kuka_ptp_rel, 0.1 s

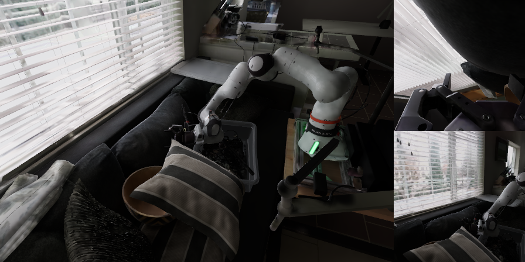R joints -26 79 30 -89 117 113 110, 740 180 295, 77 63 15, -14 39 -91, 88. Camera 219 1042 1080, 29 -75 -59, -93 -36 0

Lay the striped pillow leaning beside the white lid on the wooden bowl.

PTP_REL {A1 -0.60, A2 -0.41, A3 -0.54, A4 -0.99, A5 -0.33, A6 -0.72, A7 -0.02}
GRIP(87.3)
